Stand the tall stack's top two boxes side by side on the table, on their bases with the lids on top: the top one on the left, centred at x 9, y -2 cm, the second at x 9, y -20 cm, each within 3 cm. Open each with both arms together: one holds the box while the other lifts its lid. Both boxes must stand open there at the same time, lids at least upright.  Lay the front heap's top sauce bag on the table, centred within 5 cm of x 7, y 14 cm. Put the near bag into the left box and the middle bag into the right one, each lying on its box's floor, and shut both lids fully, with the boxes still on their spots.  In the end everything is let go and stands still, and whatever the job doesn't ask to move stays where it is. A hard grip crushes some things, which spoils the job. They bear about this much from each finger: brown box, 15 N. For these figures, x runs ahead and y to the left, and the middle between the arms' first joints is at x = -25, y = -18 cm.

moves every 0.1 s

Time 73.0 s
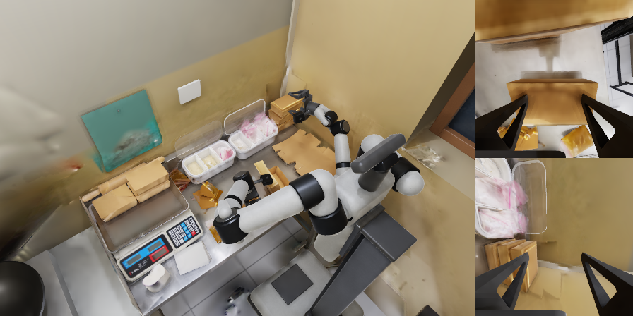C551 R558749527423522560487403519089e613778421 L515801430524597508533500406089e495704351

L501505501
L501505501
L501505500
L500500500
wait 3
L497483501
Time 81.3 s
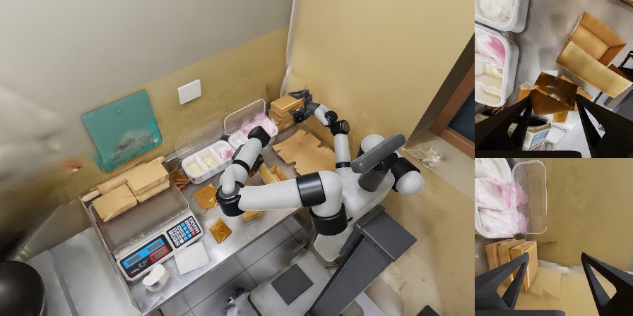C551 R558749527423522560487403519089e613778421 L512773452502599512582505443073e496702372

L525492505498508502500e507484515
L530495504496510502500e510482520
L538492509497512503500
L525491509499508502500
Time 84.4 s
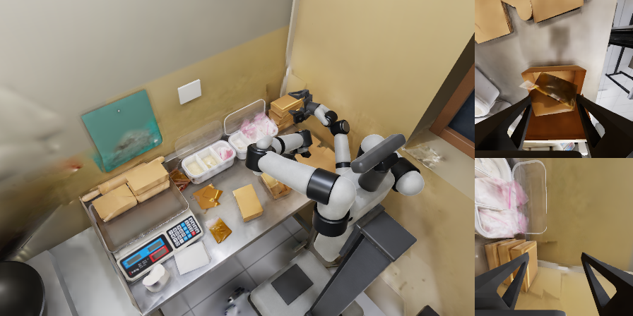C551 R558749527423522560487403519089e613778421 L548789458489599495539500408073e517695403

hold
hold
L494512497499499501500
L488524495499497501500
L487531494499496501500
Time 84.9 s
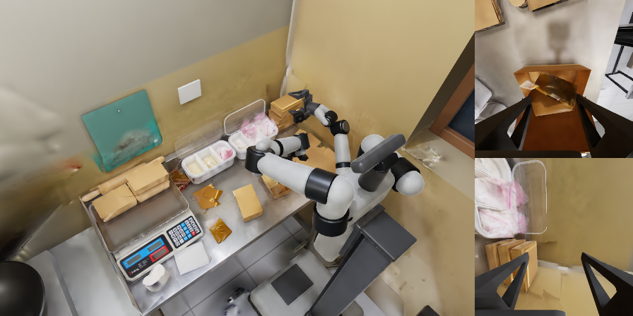C551 R558749527423522560487403519089e613778421 L545796456488599492541498409073e516699404

L489529497500496502500
L494524500501498502500
L499520500500500502500
L500519501
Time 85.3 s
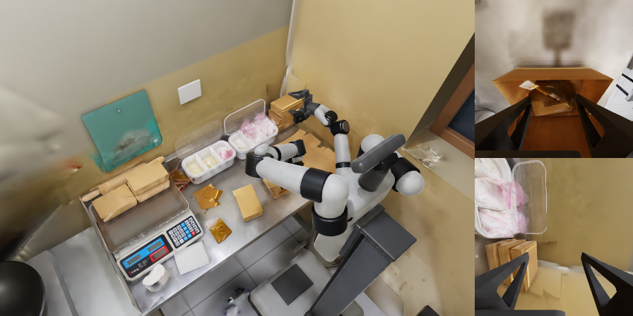C551 R558749527423522560487403519089e613778421 L543805455486599491543498410073e516706405

L500519501500500502500
L501511501
L501503501
L499499503501500501514
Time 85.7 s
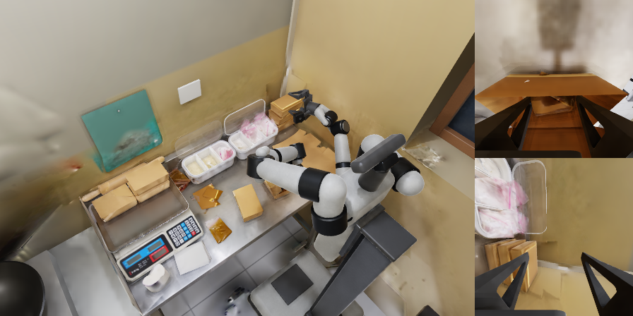C551 R558749527423522560487403519089e613778421 L544809455485598490543497410075e518709406

L498499503502500501505
L498499503
L498499502
hold
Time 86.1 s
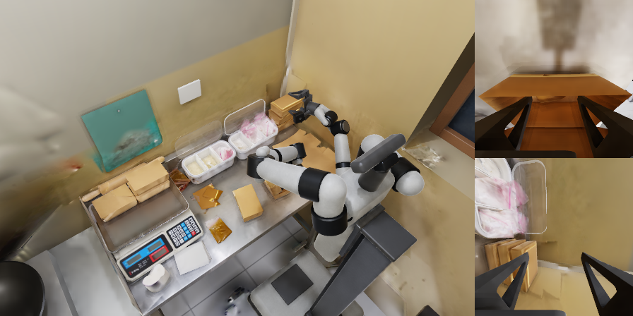C551 R558749527423522560487403519089e613778421 L543809455485598491543499410078e518709406

hold
hold
L501489500
L502479500
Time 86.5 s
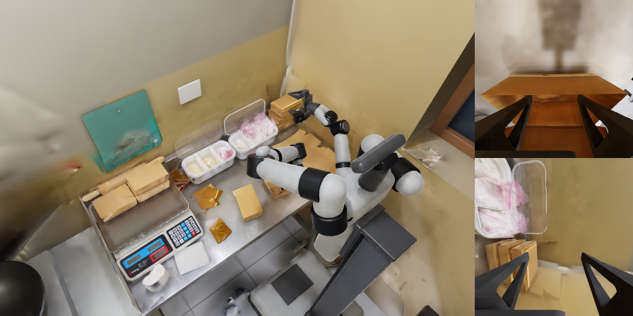C551 R558749527423522560487403519089e613778421 L544807455484598492542500409078e517708406

L502471503500499499500
L501470503
L503468501
L507466501
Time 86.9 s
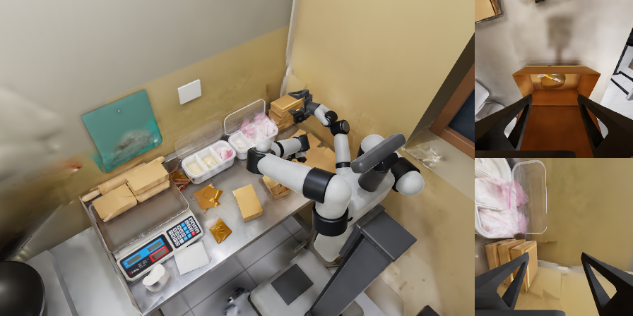C551 R558749527423522560487403519089e613778421 L545796457485599493543500410078e517701405

L505478501
L501492499
L499500496
L499500495
L500500495
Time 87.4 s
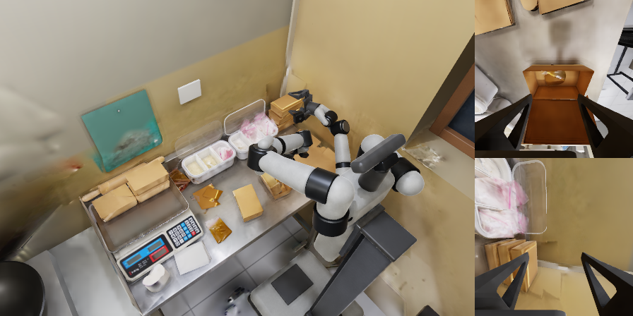C551 R558749527423522560487403519089e613778421 L546792458485599494543501410078e518697405

L499501495
L500501497
L500500498
hold
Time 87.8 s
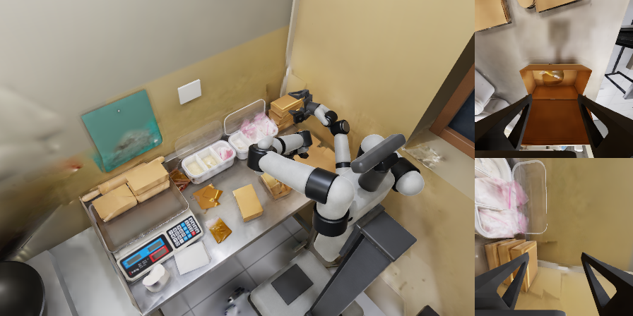C551 R558749527423522560487403519089e613778421 L546792458485599492543499410078e517696404

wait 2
L495479497502500497500
L491458494503499494500
L479453494505498494500
L472462492505499495500
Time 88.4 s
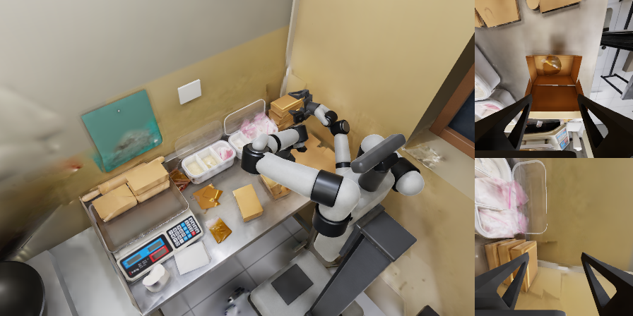C551 R558749527423522560487403519089e613778421 L542778454493600495544499410078e512687395

L468481485502499496500
L466492485502500498500
L468498484502500499500
L469502486502500498500
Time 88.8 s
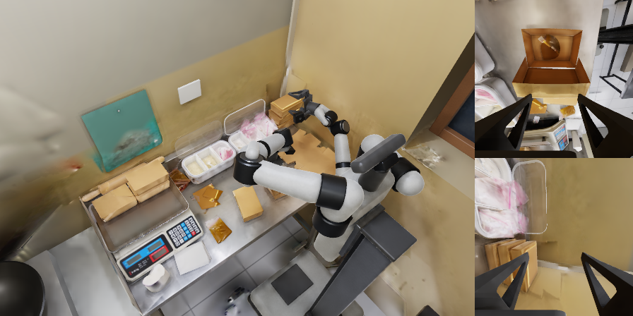C551 R558749527423522560487403519089e613778421 L529776447497600497545498411078e507681382

L469506488502501498500
L478506491
L492517498
L503529505
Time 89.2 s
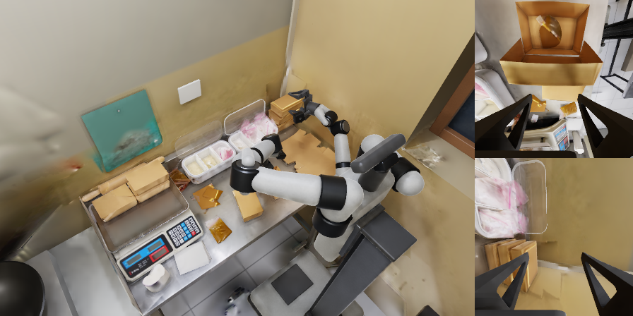C551 R558749527423522560487403519089e613778421 L522780444498600497546498411078e505682377

L518524511
L528512515
L534502522
L536500524503501500500
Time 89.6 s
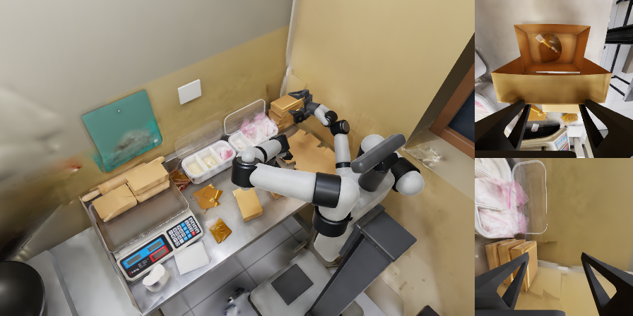C551 R558749527423522560487403519089e613778421 L532785449498600497545498411078e506688385

L524502514
L523507513
L524511516
L523509514
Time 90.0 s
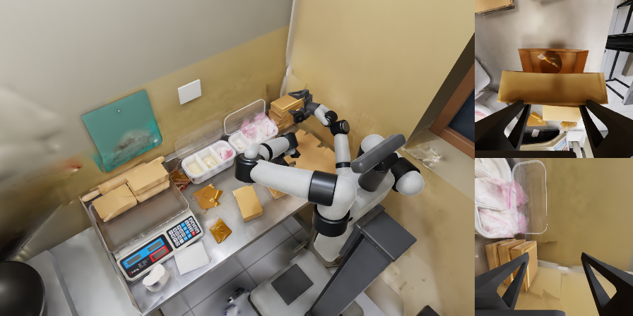C551 R558749527423522560487403519089e613778421 L538787452497600497546499411078e508692392

L521511511
L513513511
L514515510
L514510508
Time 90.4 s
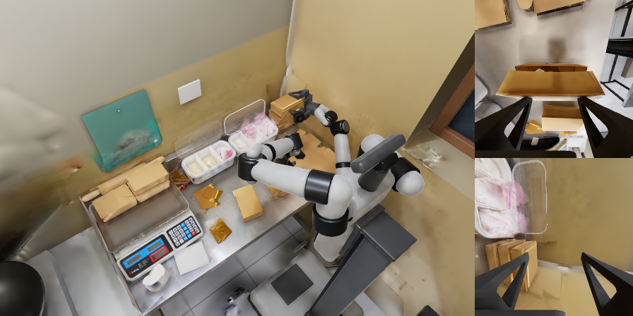C551 R558749527423522560487403519089e613778421 L545792455499600497545498411078e510698397

L508508508
L505508507
L504508506
L505507506
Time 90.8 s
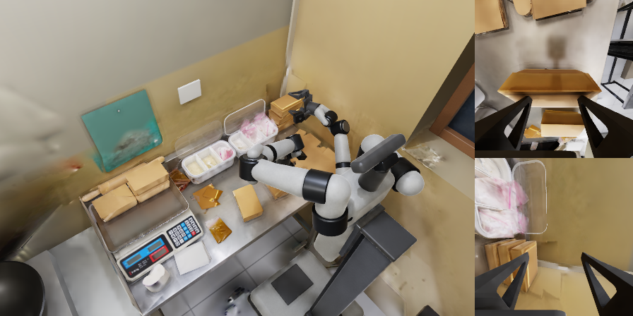C551 R558749527423522560487403519089e613778421 L547795456499600497545497411078e511701399

L504507507
L504508506
L503508506
L502505505
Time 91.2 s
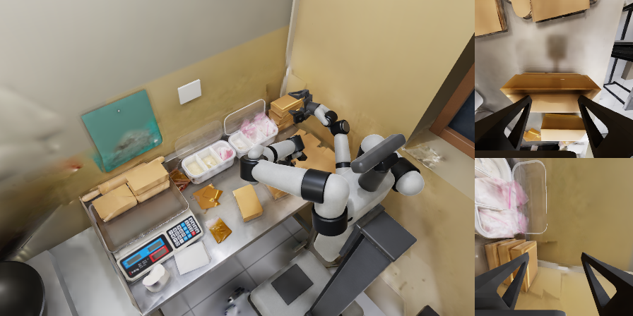C551 R558749527423522560487403519089e613778421 L548798456499600497546497411078e512703400

L502502505
L501501505
L501501504
L501500504
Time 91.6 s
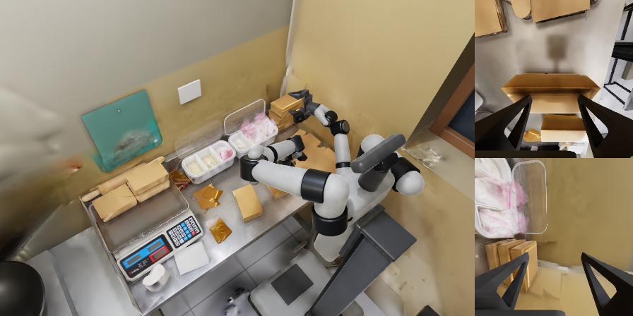C551 R558749527423522560487403519089e613778421 L548798457499600497545498411078e512704400

L501500504
L501500503
L501500502
hold
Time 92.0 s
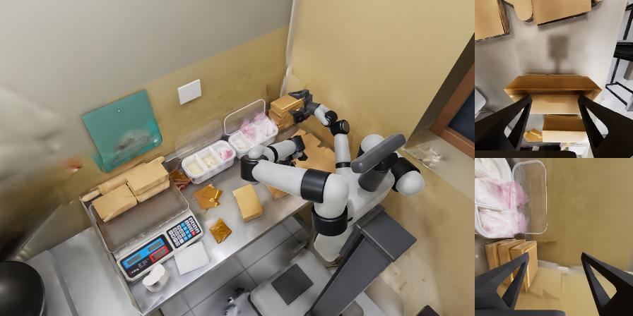C551 R558749527423522560487403519089e613778421 L549798457499600498545499411078e512704400

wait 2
L500503500
L500506500
L500506500
L501506500
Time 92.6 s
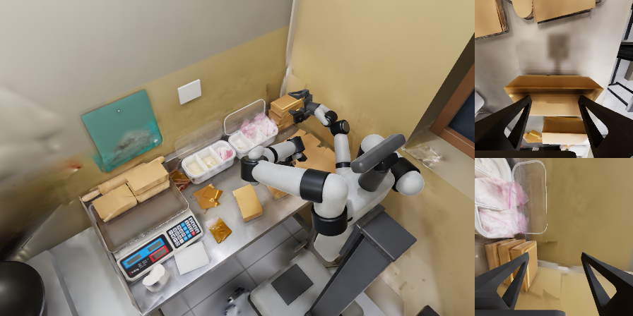C551 R558749527423522560487403519089e613778421 L548800458498600498545499411078e512705401

L501506500
L501506499
L501506500
L502505501
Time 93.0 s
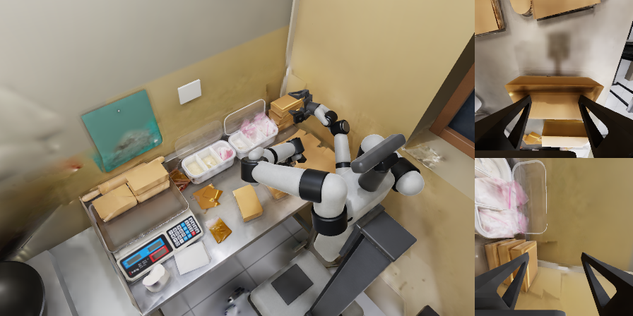C551 R558749527423522560487403519089e613778421 L548802458498600498546499411078e512706401

L502506500
L500500500500500500500
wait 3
L501480500
L501460499
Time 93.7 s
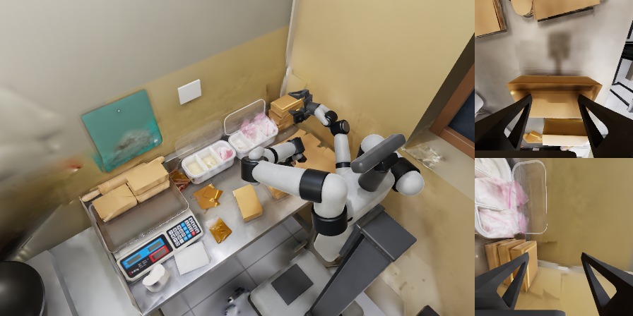C551 R558749527423522560487403519089e613778421 L549798458497600499545500411078e512704401

L501443498500500500506
L499440497500499500506
L500440493499499500510
L501440493499499500508
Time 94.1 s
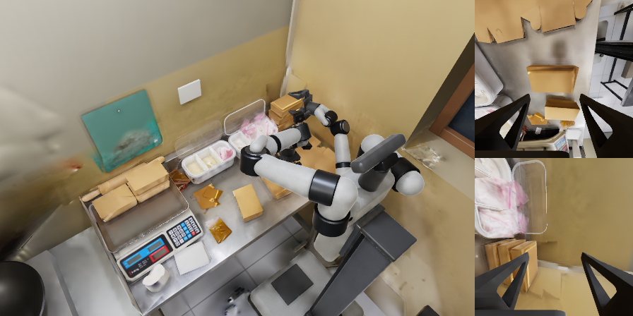C551 R558749527423522560487403519089e613778421 L550776457497600499545500411087e512690397

L499463495499499500505
L498486497
L500500494
L500500495
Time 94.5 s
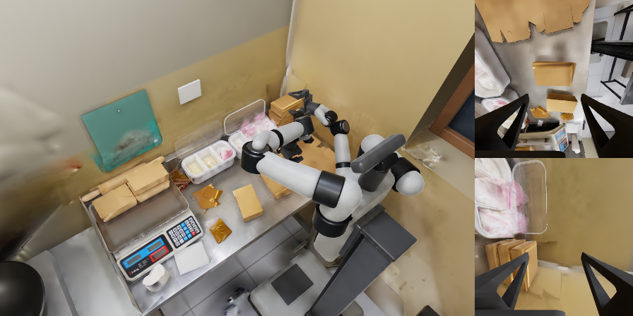C551 R558749527423522560487403519089e613778421 L549769457497600500545502411089e513684395

L500500495
L500500497
hold
hold
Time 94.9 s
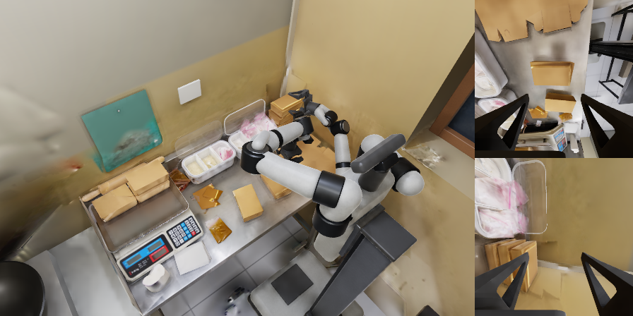C551 R558749527423522560487403519089e613778421 L549769456497600499546500411089e512684395

hold
hold
hold
hold
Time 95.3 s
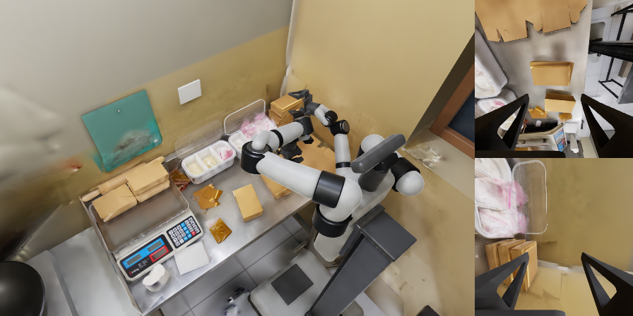C551 R558749527423522560487403519089e613778421 L549769456498600499546500411089e512684395

hold
hold
hold
hold
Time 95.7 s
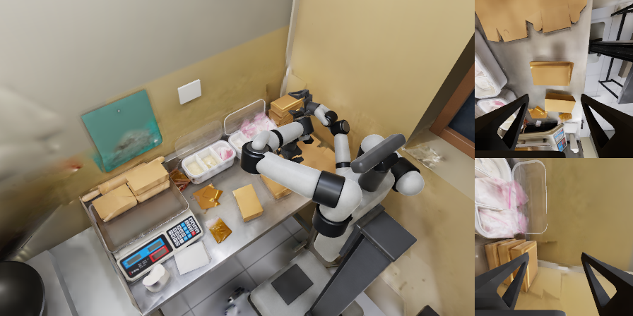C551 R558749527423522560487403519089e613778421 L549769456498600499546500411089e512684395

hold
hold
hold
hold
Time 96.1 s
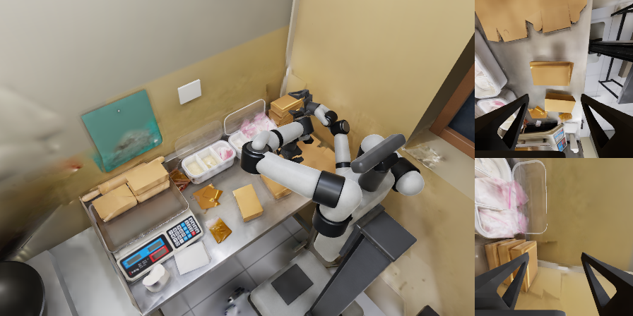C551 R558749527423522560487403519089e613778421 L549769456498600499546500411089e512684395

done
